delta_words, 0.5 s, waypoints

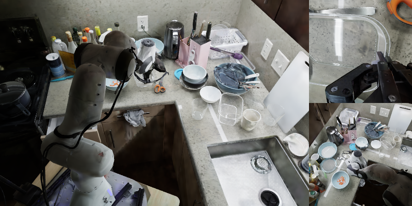R -56 964 1082, -6 97 22, 24 23 -94, 4. Camera 1015, 0 73 68, 100 0 0

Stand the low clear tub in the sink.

R right 8 up 121 near 29 tipaway 0 close 4
